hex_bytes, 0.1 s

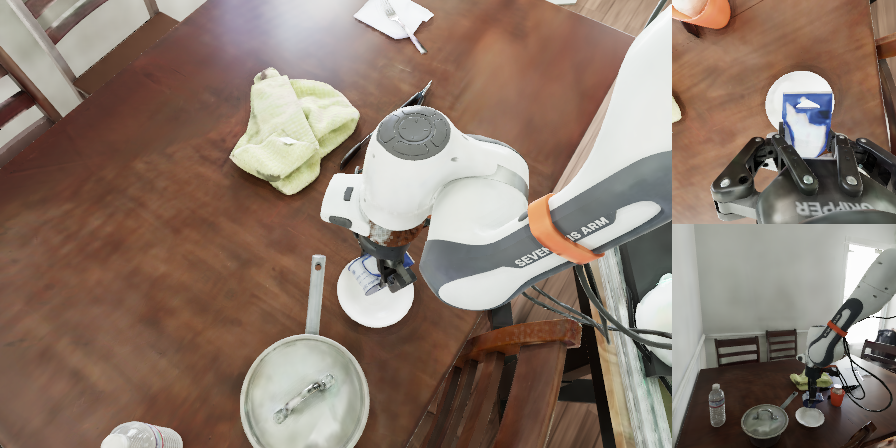R 64 700 281, -3 100 0, 50 1 -86, 53. Camera 825, 0 89 46, 100 0 0

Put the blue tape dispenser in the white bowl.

7E78017FF7FF7FE7F2D8D
